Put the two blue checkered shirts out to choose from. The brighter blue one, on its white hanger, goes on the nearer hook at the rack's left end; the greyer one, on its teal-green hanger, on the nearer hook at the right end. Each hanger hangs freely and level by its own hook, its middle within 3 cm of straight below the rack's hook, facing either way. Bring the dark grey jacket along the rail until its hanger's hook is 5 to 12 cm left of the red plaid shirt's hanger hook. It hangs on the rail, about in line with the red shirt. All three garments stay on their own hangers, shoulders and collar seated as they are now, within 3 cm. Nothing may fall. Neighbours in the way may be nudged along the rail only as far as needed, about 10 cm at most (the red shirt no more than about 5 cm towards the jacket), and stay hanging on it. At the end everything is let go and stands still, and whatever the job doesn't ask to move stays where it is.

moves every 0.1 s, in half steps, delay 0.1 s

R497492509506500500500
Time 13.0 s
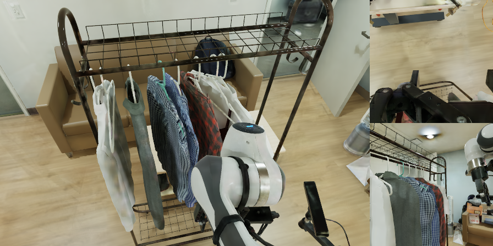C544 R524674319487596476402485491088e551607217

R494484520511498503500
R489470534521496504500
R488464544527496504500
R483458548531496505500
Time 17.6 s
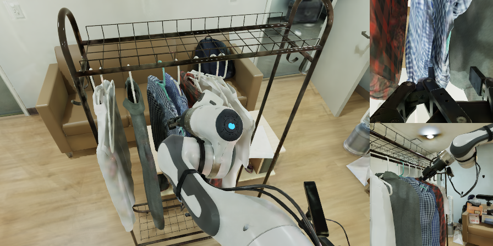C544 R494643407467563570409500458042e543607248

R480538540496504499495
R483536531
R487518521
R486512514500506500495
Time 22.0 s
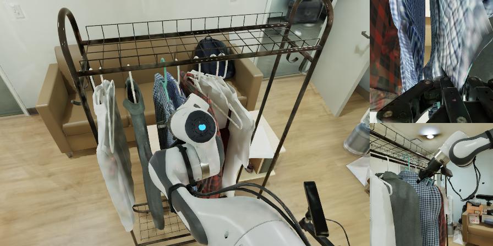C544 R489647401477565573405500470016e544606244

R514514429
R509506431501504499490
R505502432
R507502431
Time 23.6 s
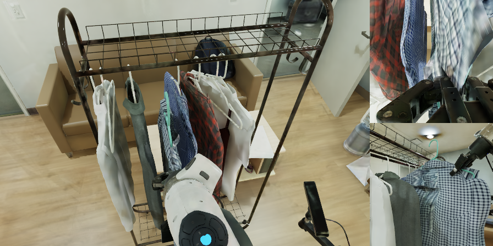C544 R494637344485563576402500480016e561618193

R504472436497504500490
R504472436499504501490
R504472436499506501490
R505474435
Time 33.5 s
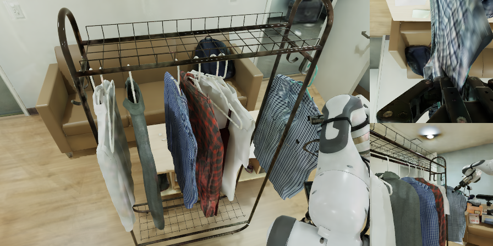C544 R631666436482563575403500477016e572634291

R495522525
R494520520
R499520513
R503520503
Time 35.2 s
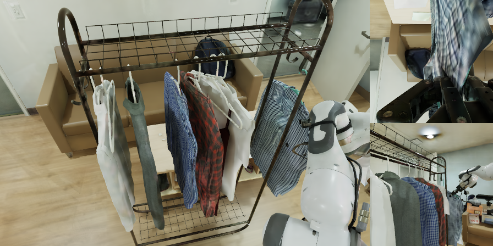C544 R630677441482563575403500477016e572639295

R501498499500500500520
R500504500500500500513
R499504499
hold
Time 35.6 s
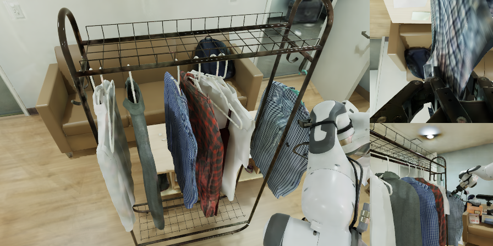C544 R630677440482563575403500476036e572639295

hold
hold
R503492491
R506482486
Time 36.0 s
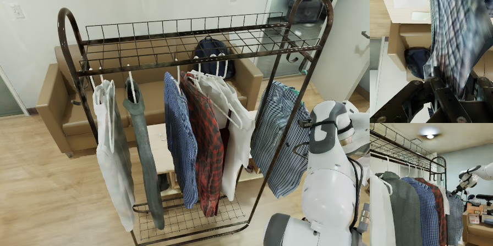C544 R630677440482563575403500476036e572638294

R511464469497500500500
R512456459
R510450453
R507452453
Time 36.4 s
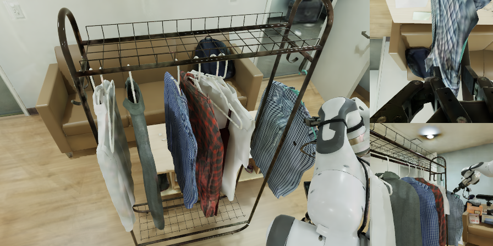C544 R633667433482564575403500476036e571633289

R494454455
R481454456
R463460461500498500500
R453466465
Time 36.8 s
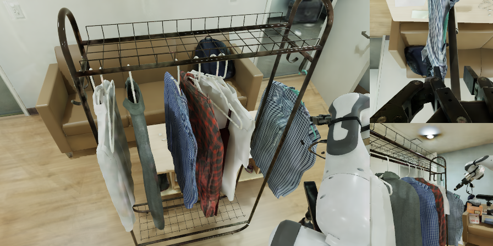C544 R629657424481563575403500475036e568624281

R450470468503500500500
R449468469
R447470468503500500500
R447470471
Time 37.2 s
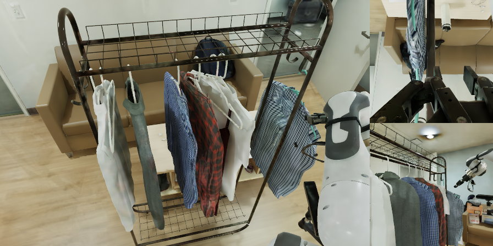C544 R618649417480562576403500475036e562616271

R447470471503500500500
R447470471
R445474471501500501500
R442476474
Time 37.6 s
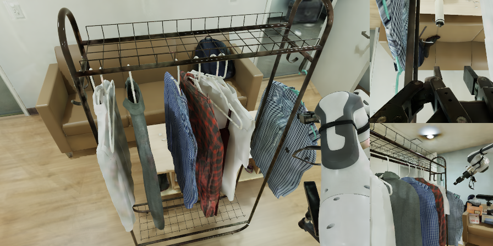C544 R606642411479560577403500474036e557611261

R443476478503500500500
R442478479
R439482479503498500500
R438482481
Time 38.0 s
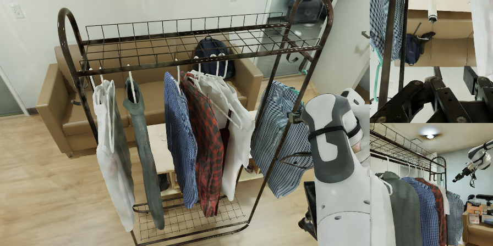C544 R593637407478558578404500473036e554608251

R438484483
R436486485
R435488486
R436490488500500500500
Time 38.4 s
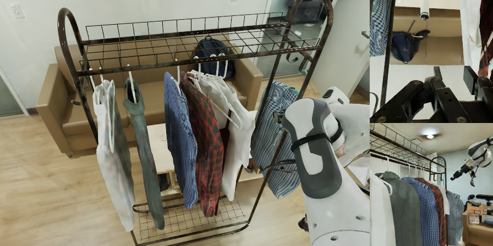C544 R579634404477558578404500472036e551606244

R435494489
R435494492
R435496495500500500500
R435496495
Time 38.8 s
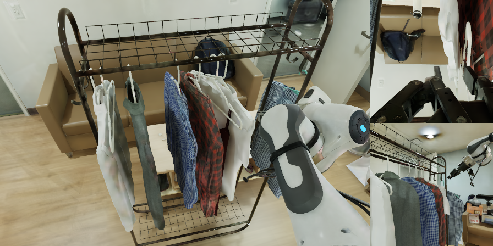C544 R564632402476558578404499471036e549605239

R436498496499498499500
R434498496499498499505
R434498496500500500505
R435500495
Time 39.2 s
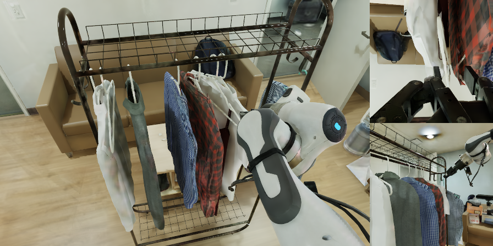C544 R550632402475558577405499469041e547605236

R432500495
R434498496499500499500
R435496498
R435496498500498500500
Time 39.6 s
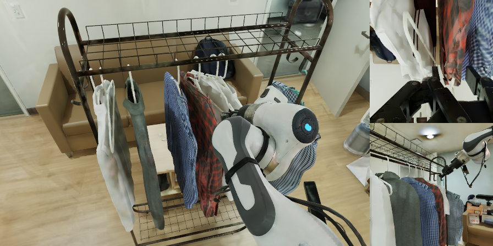C544 R535632401475559577405500469041e545605235

R434498496
R436500496
R465498499
R470498499
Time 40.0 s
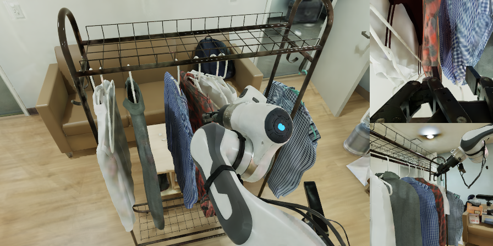C544 R522631400474558577405500468041e544605234

R470498499
R458498497
R469498500500500500500
R482500502
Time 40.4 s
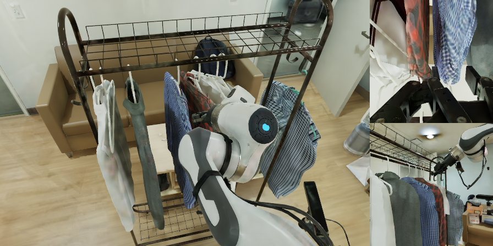C544 R515631399473559577405500467041e543605234

R483498503
R486498503
R489498503
R489498503
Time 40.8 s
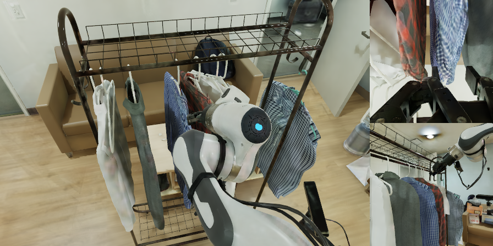C544 R512631399473559576406500467041e542605235

R487498501
R487498501
R492500503
R497500503
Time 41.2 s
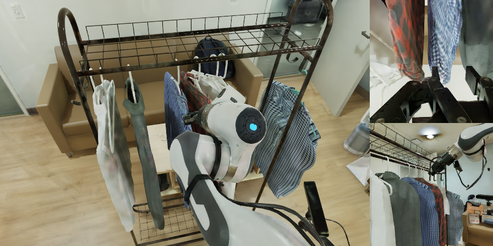C544 R509631399473559576406500467041e542605235

R501500504
hold
hold
hold
hold
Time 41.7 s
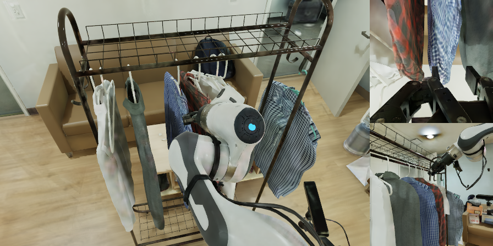C544 R509631399473559576405500467041e542605235

hold
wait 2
R497508509496498499500
R496516516494498497500
R490532533487500496505
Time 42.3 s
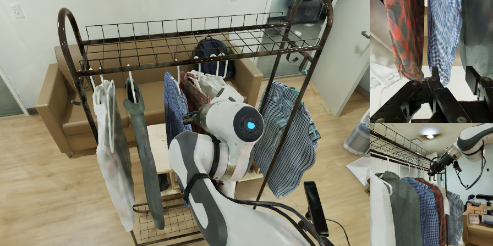C544 R509633401473561575406500467041e542606239

R483546543483500494505
R483542543484500493500
R486538543490500496500
R486540537493500499500
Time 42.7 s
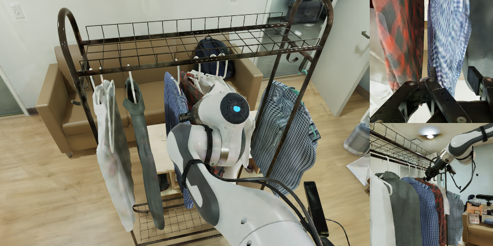C544 R506642409476569568406500467046e541607250

R485542538494500497500
R493522524
R492512517500500500489
R492514514499498501489
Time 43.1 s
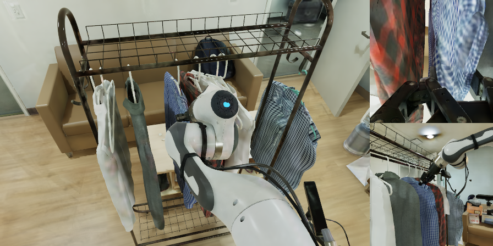C544 R504648415477571567406500467044e541609258

R490524521499500501491
R492520520
R493512513
R494506506
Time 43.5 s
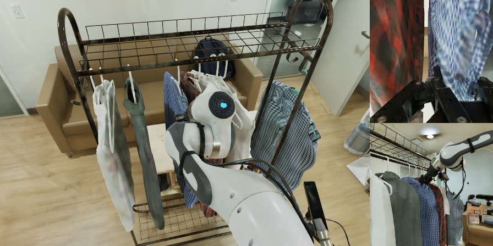C544 R502653419477571566406500467035e541610261

R496506507500498500494
R497510509500498500494
R496510510500500500495
R493510510
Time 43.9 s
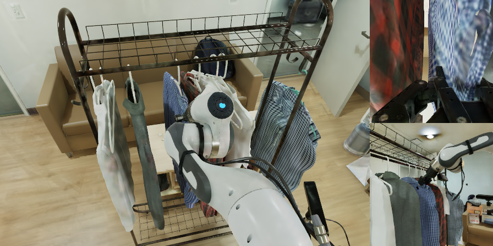C544 R502654421476571566406500467029e541611263

R494504506501500499471
R499502501500500500471
R500500500500500500473
R499500499500500500482
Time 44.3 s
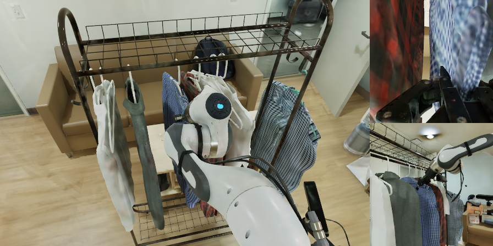C544 R501655422477571567406500467017e541611264

R499500499500500500483
R499500499500500500484
R501490499500498500484
R500480497
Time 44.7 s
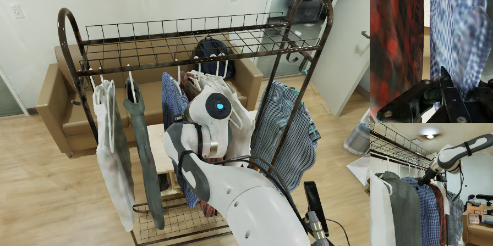C544 R501655422477571566406500467016e541611264

R500460497
R500450497
R500458497
R500470497
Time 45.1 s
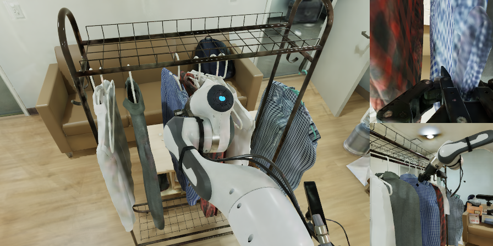C544 R502647421476571566406500466016e541611263

R500484500
R500492500
hold
hold
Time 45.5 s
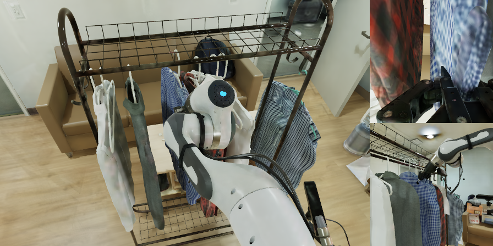C544 R501645421476571566406500466016e541611263

R500494500
R500494500
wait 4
R503500491
R507500482
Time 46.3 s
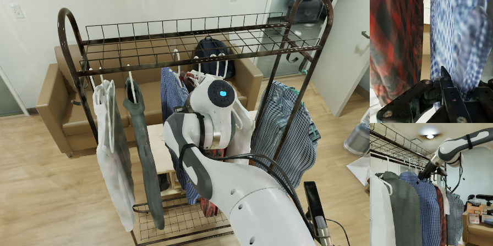C544 R502645421476571566406500466016e541610261

R515502456
R521502436
R519502443
R512512448501502501490
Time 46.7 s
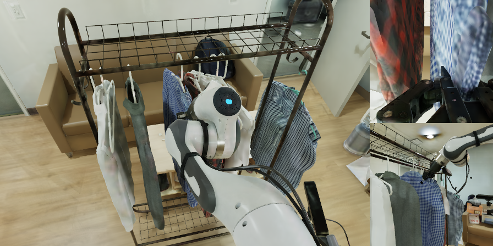C544 R505645410477571566406500467016e541607252

R510524448
R511530435
R507514428500502500490
R500504429500504500490
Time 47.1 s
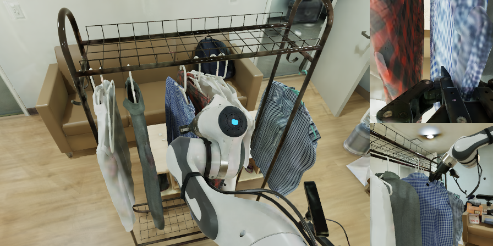C544 R507649398478571567405500468016e541606239

R498502431501504501490
R498502431501506501490
R497500429500506500490
R492496431501504499490
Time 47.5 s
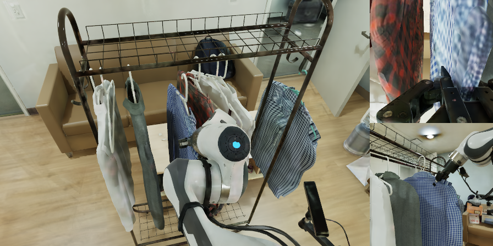C544 R507649383480570568404499472016e541606224

R495490431500506500490
R497486432500506500490
R493484434499506499490
R493480434499506499490
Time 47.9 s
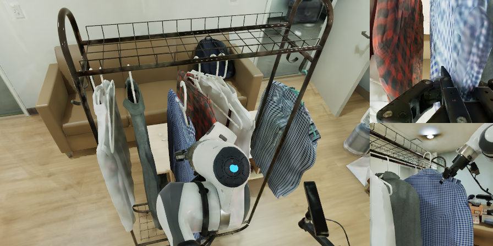C544 R505645369482570569403499476016e540610209

R494480435499506499490
R494476438500506500490
R493476439499506499490
R493474439500506497490
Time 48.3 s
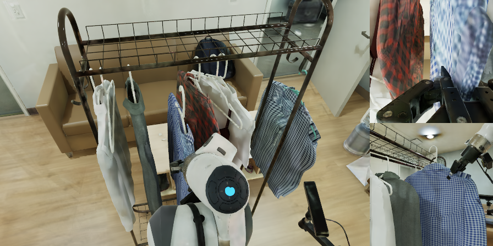C544 R503640355485570570402499480016e539615196

R493470439500506497490
R491470438500506500490
R490472439500506500490
R491472441499506499490
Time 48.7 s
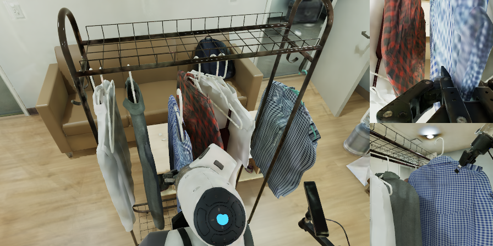C544 R501633342488570571401499484016e538622185

R490470439499506499490
R488468441499506499490
R488470441500506500490
R487474439499506499490
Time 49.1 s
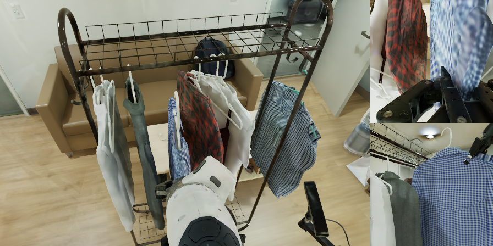C544 R499626329491570571401499488016e538628178

R487472439499506499490
R487470439
R487474439500504500490
R485478438500506500490
